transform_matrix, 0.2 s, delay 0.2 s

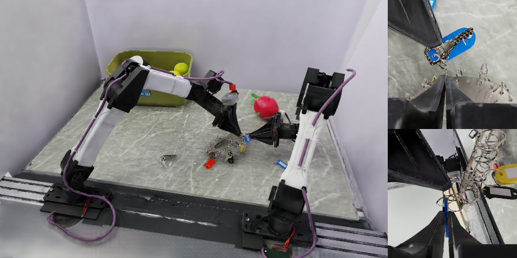R 295 -222 102, 12 98 -16, -11 -15 -98, 4. L 297 -170 107, -40 -86 -32, -89 44 -9, 2. Camera -452 -143 705, 77 14 -62, 17 -98 0
right matrix: 0.987 -0.110 0.120 0.295 -0.136 -0.151 0.979 -0.222 -0.090 -0.982 -0.164 0.102; gripper: 0.004
left matrix: -0.223 -0.891 -0.395 0.297 -0.254 0.444 -0.859 -0.170 0.941 -0.091 -0.325 0.107; gripper: 0.002

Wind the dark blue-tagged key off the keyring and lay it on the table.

right matrix: 0.984 -0.129 0.119 0.296 -0.140 -0.164 0.977 -0.229 -0.106 -0.978 -0.179 0.099; gripper: 0.000
left matrix: -0.148 -0.902 -0.405 0.293 -0.318 0.432 -0.844 -0.155 0.936 0.004 -0.351 0.101; gripper: 0.000
